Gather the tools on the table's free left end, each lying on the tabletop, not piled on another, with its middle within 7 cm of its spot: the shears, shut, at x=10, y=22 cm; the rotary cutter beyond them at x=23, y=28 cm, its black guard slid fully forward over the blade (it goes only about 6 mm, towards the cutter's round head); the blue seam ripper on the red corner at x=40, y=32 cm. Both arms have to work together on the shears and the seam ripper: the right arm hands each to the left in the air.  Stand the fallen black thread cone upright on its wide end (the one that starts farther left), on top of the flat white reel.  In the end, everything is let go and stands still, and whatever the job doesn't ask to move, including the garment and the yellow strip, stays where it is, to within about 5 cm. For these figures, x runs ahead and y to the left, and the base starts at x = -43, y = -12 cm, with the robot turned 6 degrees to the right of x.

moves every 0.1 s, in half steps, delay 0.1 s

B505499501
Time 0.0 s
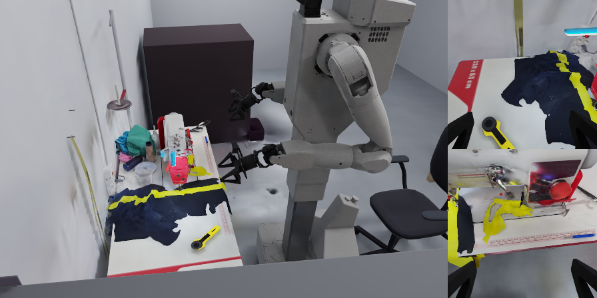C535 R505724649423564494493501600089e654704655 L493719522407536490490502599089e651710542 E500560

L498496498 B510498502
L498496498 B515498503
B518497504
B519496504
B519496504
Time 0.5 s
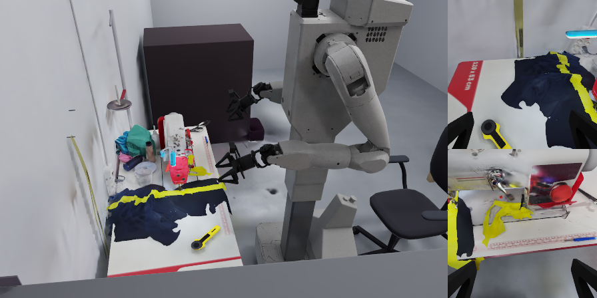C535 R502724649423564494493501600089e651704655 L490719522407536490490502599089e648710542 E500560

B519496504
B520496504
B520496504
B520495504
B520495504
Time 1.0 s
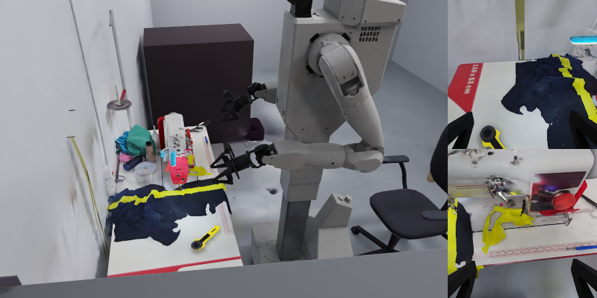C535 R495724648423564493492501600089e644704656 L485719521407536489489502599089e642710543 E500560

B520495504
B520496504
B519496504
B519496504
B519496504
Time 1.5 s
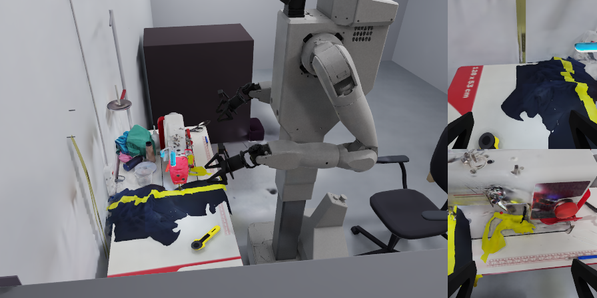C535 R488724647423564493491501600089e637704657 L479719520408536488488502599089e637710544 E500560

B520495504
B520495504
B520495504
B520496504
B520496504
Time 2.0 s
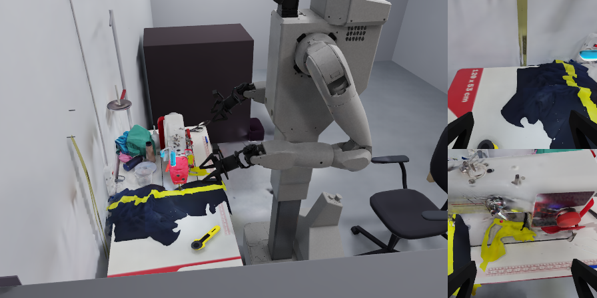C535 R481724647423564492490501599089e630704658 L474719519408536487487502599089e631710545 E500560

B519496504
B519496504
B519496504
B520496504
B520495504
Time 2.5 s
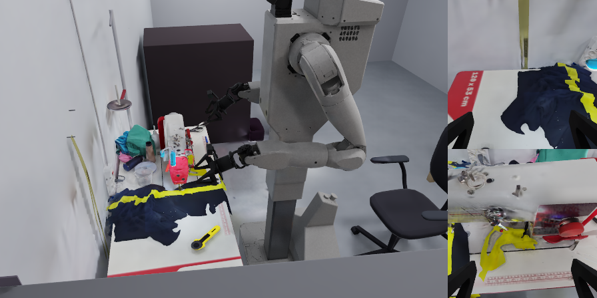C535 R475724646423564491489501599089e623704659 L469719518408536486485502599089e625710546 E500560

B520495504
B520495504
B519496504
B519496504
B519496504
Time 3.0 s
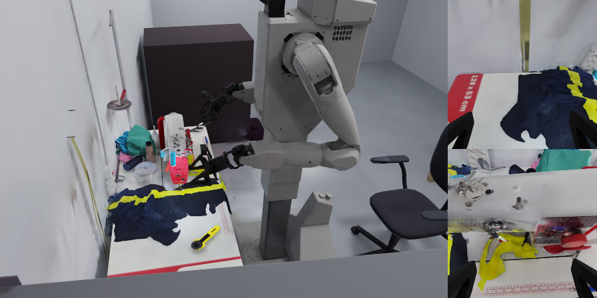C535 R467724645424564490488501599089e616704659 L463719517408536485484502599089e619710547 E500560

B520496504
B520495504
B520495504
B520495504
B520496504
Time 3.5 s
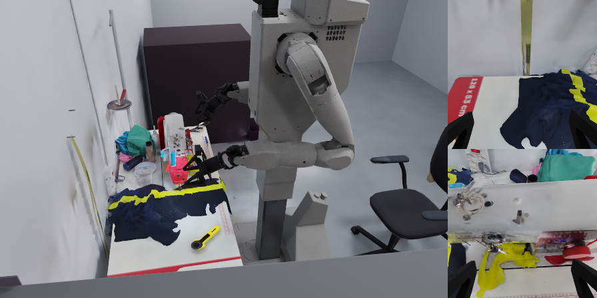C535 R461724644424564489487501599089e610704660 L458719517408536484483502599089e614710547 E500560

B519496504
B519496504
B519496504
B520496504
B520495504
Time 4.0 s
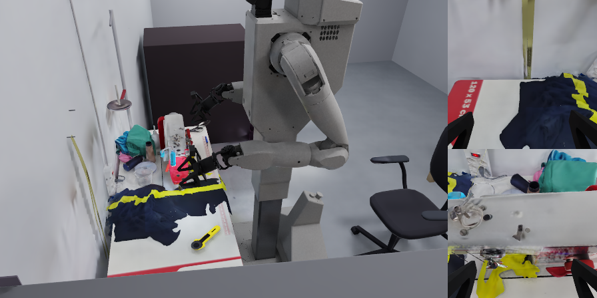C535 R454724643424564488486501599089e603704661 L453719515408536483482502598089e608710548 E500560

B520495504
B520495504
B519496504
B519496504
B519496504
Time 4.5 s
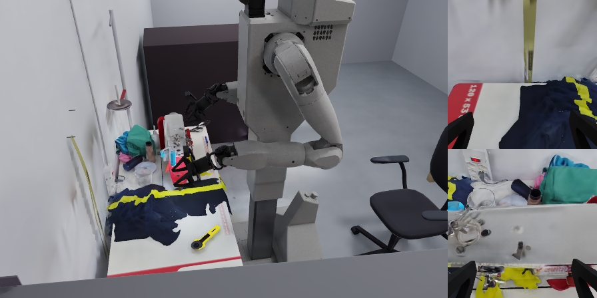C535 R447724642424564488485501599089e596704661 L447719514409536482481502598089e603710549 E500560

B519496504
B515496502
B510497501
B506498501
hold
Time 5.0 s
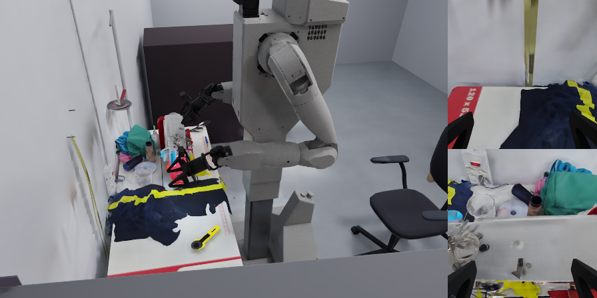C535 R442724641424564487484501599089e590704661 L443719513409536481480502598089e598710549 E500560

hold
hold
hold
R508502510 L504506499496506497460
R515504517500498498500 L511510496493514495460
R529506532503494494500 L518518493485524491460
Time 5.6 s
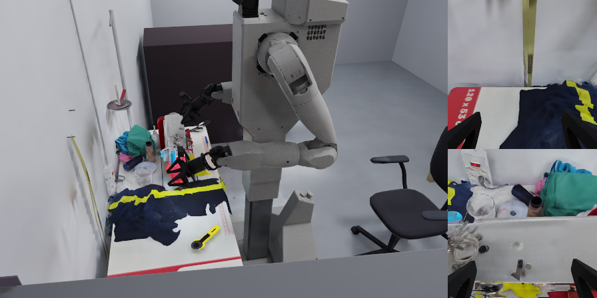C535 R442724641424564487484501599089e591703662 L442719514408536483483502599065e598710547 E500560

R537506541503492494500 L525526484480530488460
R542506548505492495500 L529530483478532488462
R547510545503492492500e537456564 L529532483478532488477
R543510542503492494500e534456561 L529532485480532486500
R540510548505490495500 L527530483480532486500
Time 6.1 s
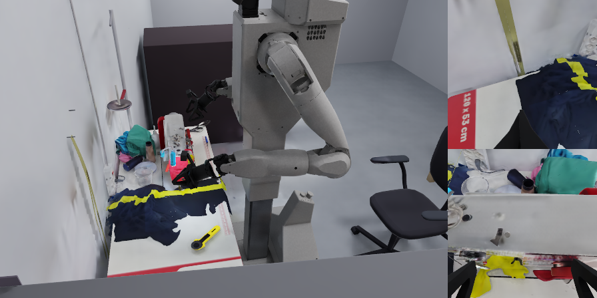C535 R451726652428568484478500598089e597696673 L448725512410543502510517598000e605705525 E500560

R538516547503490492500 L526528482478532488500
R534520547503492492500 L527528485478534488500
R528524548503492494500 L529530485480534486500
R526528545503490494500 L527530483480532488500
R524536549503492492500e510478526 L526530482480532488500
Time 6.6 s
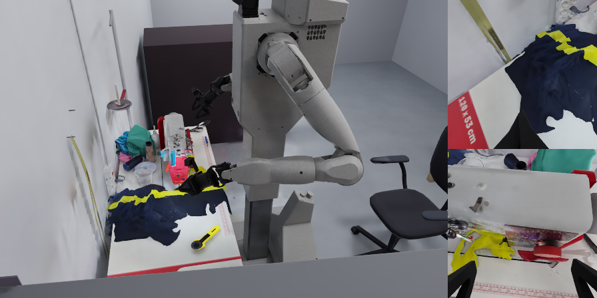C535 R459729664433571480470498595089e603686686 L455731509419554520542531585000e607694500 E500560

R520538548503492492500e505486517 L527530485480532488500
R512540549503494494500 L527528483478534488500
R508542548503492494500 L527528485478534488500
R508542548503492492500 L525530484480532486500
R505542550505492493500e490504510 L525530486480532486500
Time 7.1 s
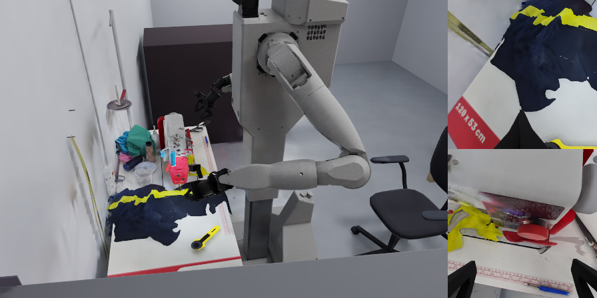C535 R462738674438575477464498593089e603683691 L460737506430565530564538566000e605684482 E500560

R504542545503492494500e491512496 L524532492480534486500
R504544547503496496500 L522530490480534488500
R502542545503494496500 L516528489479534490500
R503540549505492495500 L514528490479534490500
R501538551505492495500e481514505 L516530493480532488500
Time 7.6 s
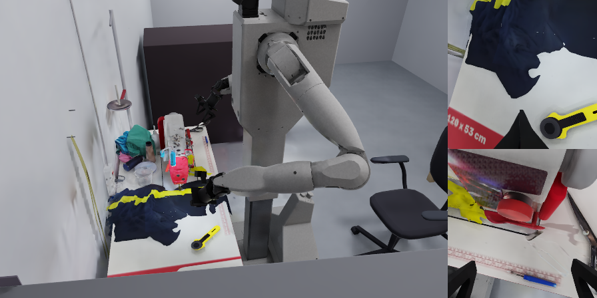C535 R463749686443578475458499591089e600683695 L467746505450578537585539535000e597674467 E500560

R501540549503492494500e481522493 L512528492480532488500
R496540546501496494500 L509530494481532491500
R499540542501494494500 L505528493481532491500
R493536550505492495500e471516513 L506528491479532490500
R492538554505490495500e470520507 L505528493479534490500
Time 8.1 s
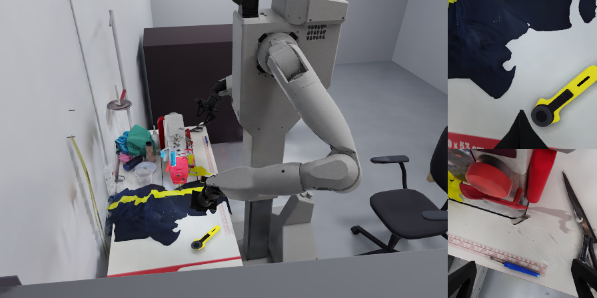C535 R464758697449582473452499588089e596685698 L471753505467587535594533507000e588670459 E500560

R483534550503494496500 L503526492481532491500
R485536548503494496500 L501526492481532491500
R483534550505492495500 L501526494481532491500
R485534552505490495500e458518517 L501528496481532491500
R479530549503490494500e455522512 L501528496481530493500
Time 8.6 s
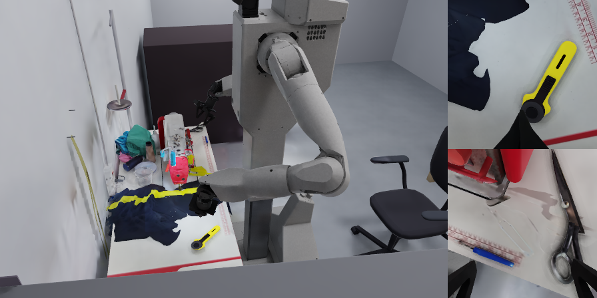C535 R462767709455585472446499584089e588688703 L475762504486595527594521473000e579671457 E500560

R475528548503494496500 L502528498483530493500
R477530551503494496500 L506530503483532491500
R476528555505492497500 L506530499482532489500
R479530551505492495500 L502532500483528491500
R479526539503492494500 L498534502487524494500
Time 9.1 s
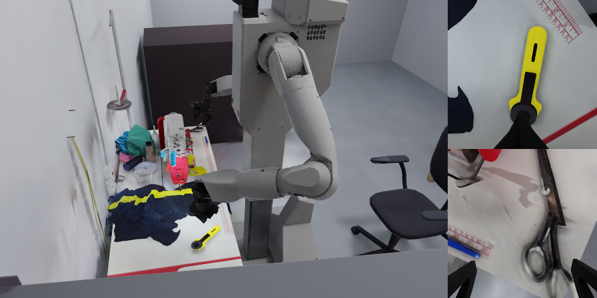C535 R458774721460587472442499581089e578691708 L478770504501599513584506446000e572677459 E500560

R483520529503494496500e466512508 L500528500491518494500
R486518520e476516496 L500526502496510497500
R491520506 L496524499
R496520501 L500524498
R498518500 L502520498
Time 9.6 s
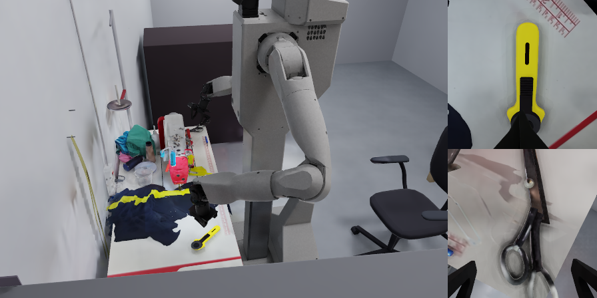C535 R454779727463588472439499579089e571693710 L478776504505600507578500437000e568681462 E500560

R498514502 L499516504
R496512499 L500516502
R496512499 L500516502
R496514499 L500518500
R498512500 L500514500
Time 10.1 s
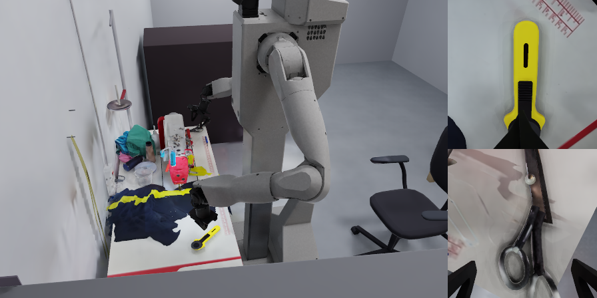C535 R454782727463588472439500579089e569694710 L478780504505600507578500437000e568683463 E500560

R498506500 L500506502
hold
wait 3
L502508500
L504514501
L504512499
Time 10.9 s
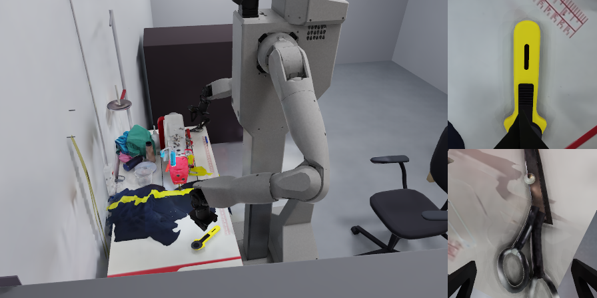C535 R453783727463588472439500579089e569694709 L478782504505600507577500437000e568684464 E500560

L504512499
L504514499
L506514499
L506514503
L506516501498502500500
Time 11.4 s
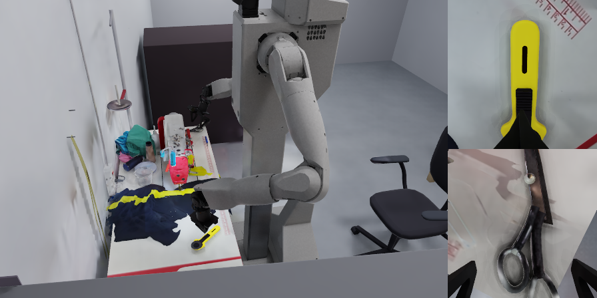C535 R453783727463588472439500579089e569694709 L479784504505600507577500437000e568685464 E500560

L504514501
L506512501
L502512500
L500512498
L502512500
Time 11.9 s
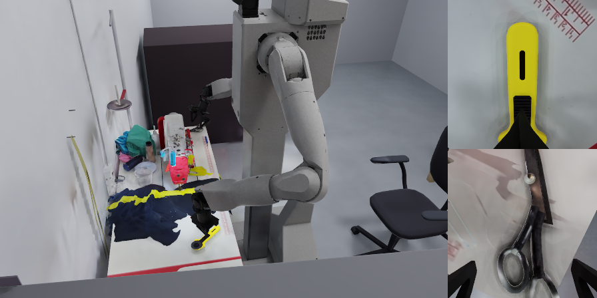C535 R453783727463588472439500579089e569694709 L480787504505600506577500436000e568686465 E500560

L502510502
L500508500
L500510498
L500510498
L500510500
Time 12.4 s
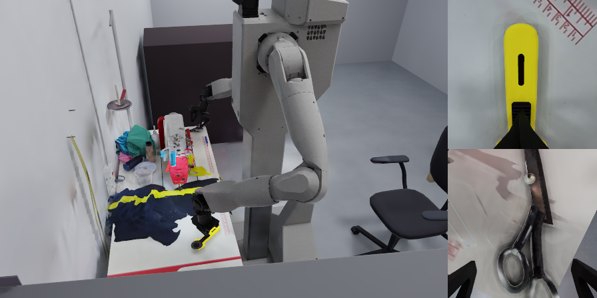C535 R453783727463588472439500579089e569694709 L480789504505600506577500436000e568687466 E500560

L500512500
L502514498
L500500500
L500500500
hold
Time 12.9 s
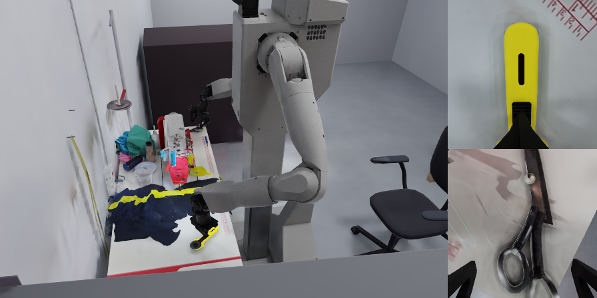C535 R453783727463588472439500579089e569694709 L478789504505600506576500436000e567687467 E500560

hold
L510508500
L516512501
L520516502
L526520501
L531524499
L531526497
L528524493
L523522488
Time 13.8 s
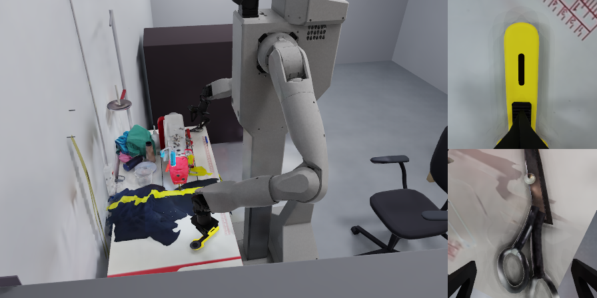C535 R453783727463588472439500579089e569694709 L478789504503600506576502435000e568687466 E500560

L519522485
L516522480
L512520476
L509520473
L511520473
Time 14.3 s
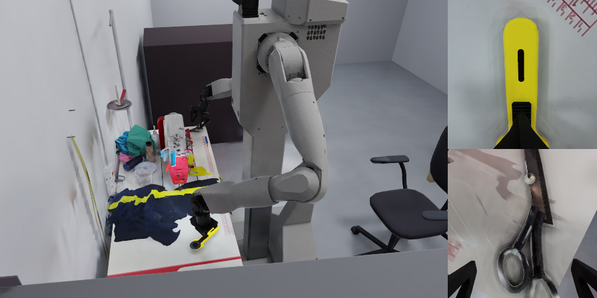C535 R453783727463588472439500579089e569694709 L478789503504600508576502435000e568686466 E500560

L510520475
L506514479
L499508482
L496502487
L495496495
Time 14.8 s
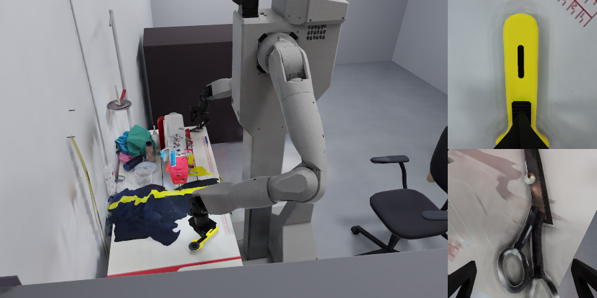C535 R453783727463588472439500579089e569694709 L476789502504600508576502435000e567687466 E500560

L496492497
L498486500
L498490500
L498494502
hold
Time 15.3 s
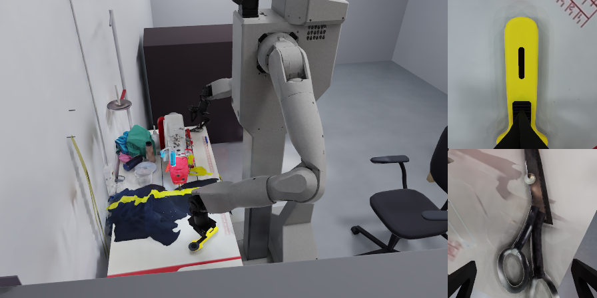C535 R453783727463588472439500579089e569694709 L477788502506600506576500435000e566687466 E500560

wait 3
L502500498500500500540
L502502498500500500540
L500500500502500500540
L500500500502500500535
L500504500500500500522
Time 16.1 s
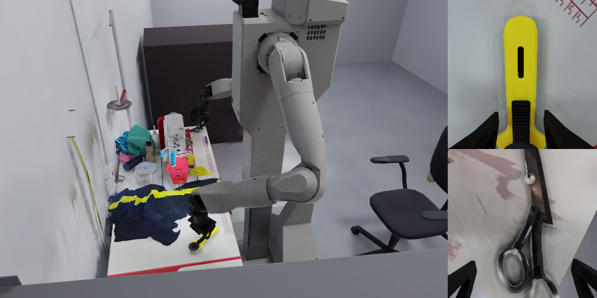C535 R453783727463588472439500579089e569694709 L477788502506600507577500436048e566687466 E500560

L502508500500500500510
L500512500
L500516500
L501516496
L500514502
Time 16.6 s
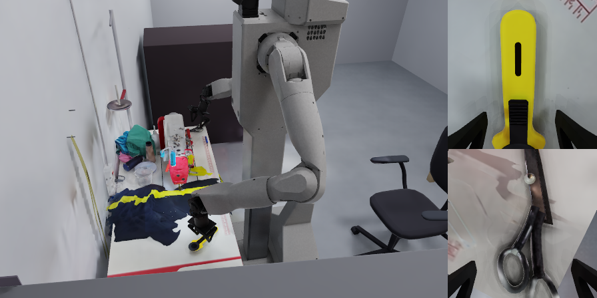C535 R453783727463588472439500579089e569694709 L477790501505600506577500436063e566687466 E500560

L500516502
L500516502
L499512504
L498506502
hold
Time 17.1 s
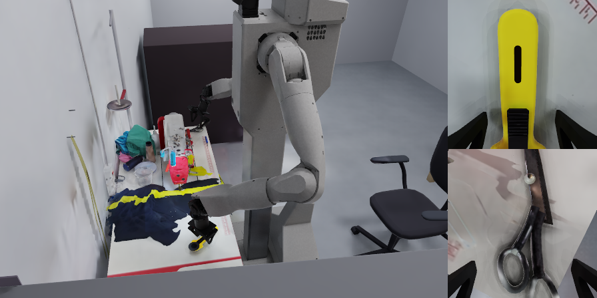C535 R453783727463588472439500579089e569694709 L477792501505600506577500437063e566688468 E500560

hold
hold
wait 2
L499502504500500500460
L497500506500498500460
L499500504500498500466
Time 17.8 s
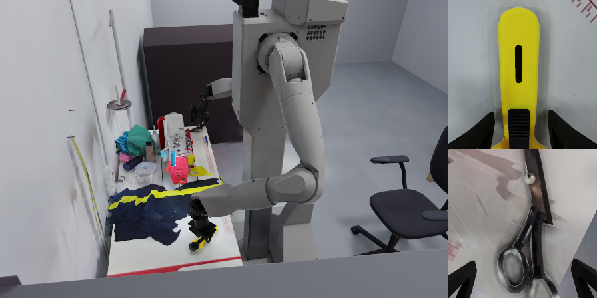C535 R453783727463588472439500579089e569694709 L476793501505600507577500436044e566688468 E500560

L500500500500500500478
L500500500500500500478
L500500500500500500478
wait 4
L500490500
L500480500
L496466489500496500490
L490458478500494500490
